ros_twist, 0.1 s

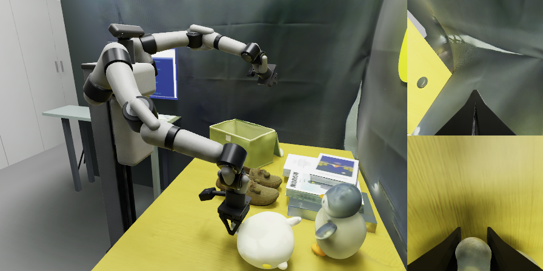R 544 -277 49, -1 -1 -100, 16 99 -1, 27. L 569 429 382, 42 75 -51, 25 44 86, 0. Base. Camera 669 -886 567, -32 88 -34, 94 34 0

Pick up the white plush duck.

right_twist: {linear: {x: -0.014, y: 0.051, z: 0.069}, angular: {x: 0.05, y: 0.04, z: 0.09}}
right_gripper: {position: 0.000}
left_twist: {linear: {x: 0.000, y: 0.000, z: 0.000}, angular: {x: 0.00, y: 0.00, z: 0.00}}
left_gripper: {position: 0.000}
cmd_vel: {linear: {x: 0.000, y: 0.000}, angular: {z: 0.00}}
